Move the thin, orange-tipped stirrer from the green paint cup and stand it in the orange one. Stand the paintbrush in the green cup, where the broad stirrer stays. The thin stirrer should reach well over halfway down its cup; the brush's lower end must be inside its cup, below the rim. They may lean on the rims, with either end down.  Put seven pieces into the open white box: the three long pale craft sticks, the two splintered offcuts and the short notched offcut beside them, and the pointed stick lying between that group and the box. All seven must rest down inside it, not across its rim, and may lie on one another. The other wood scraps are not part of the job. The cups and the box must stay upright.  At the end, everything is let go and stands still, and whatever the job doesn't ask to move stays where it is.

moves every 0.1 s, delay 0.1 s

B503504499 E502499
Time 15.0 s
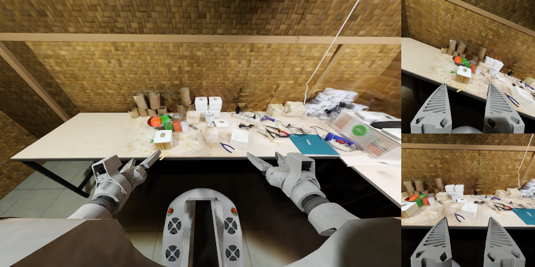C541 R567600335499537593600499502119e546556174 L435603334497539592594469516119e454557172 E500542

B506508499
B508512499
B511515500
B512517500
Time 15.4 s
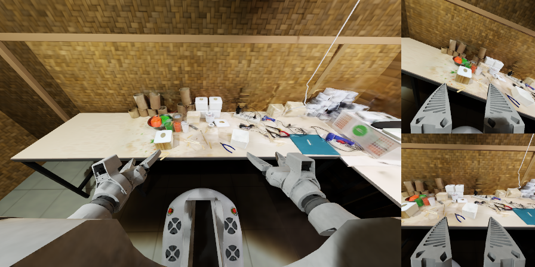C541 R570603332499537593600499501119e548559171 L438606331498539592594469515119e456560170 E500542

B513518500
B513518500
B514518500
B514518500
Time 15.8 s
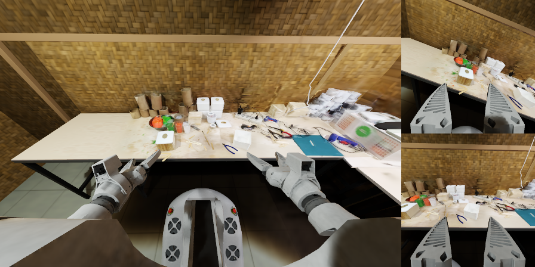C541 R575605330499537593600499502119e554561168 L443608328497539592594469516119e462562167 E500542

B514518500
B514518500
B514518500
B513518500
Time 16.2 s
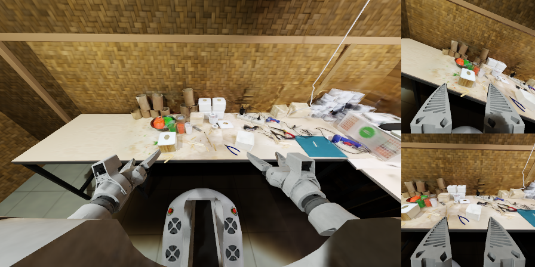C541 R570602334500537593600499501119e549559172 L439606333498539592594469515119e456559172 E500542

B513518500
B513518500
B514518500
B514518500
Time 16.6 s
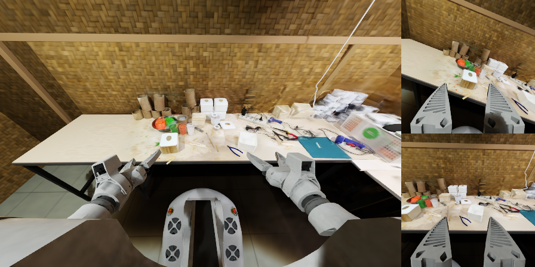C541 R569604334499537593600499501119e548561172 L437608333498539592594469515119e455561171 E500542

B514518500
B514518500
B514518500
B513518500
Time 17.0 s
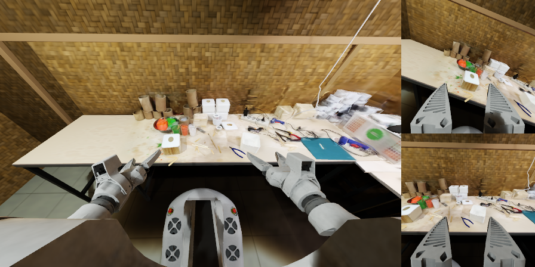C542 R571604334499537593600499502119e550560172 L439607332497539592594469516119e458561171 E500542

B513518500
B513518500
B514518500
B514518500
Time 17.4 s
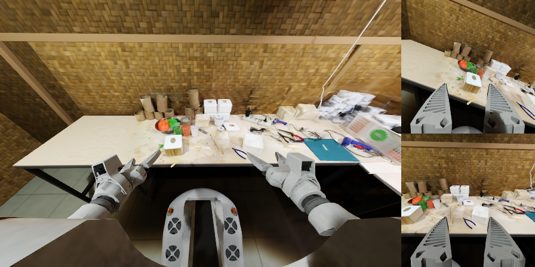C541 R572599336499537593600499502119e552556174 L440603334497539592594469516119e459556173 E500542

B514518500
B514518500
B513518500
B513518500
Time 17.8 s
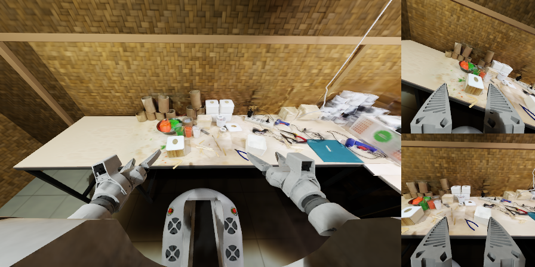C541 R571603334499537593600499502119e551559172 L439606332497539592594469516119e458560170 E500542

B513518500
B514518500
B514518500
B514518500
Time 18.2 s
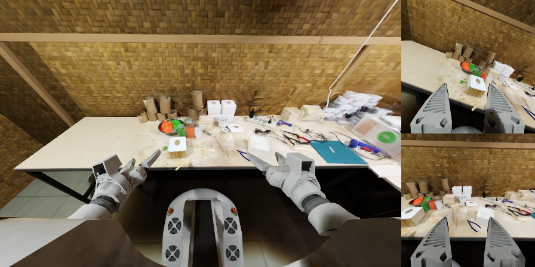C540 R571602333499537593600499501119e550559171 L439606331498539592594469516119e458559170 E500542

B514518500
B514518500
B513518500
B513518500
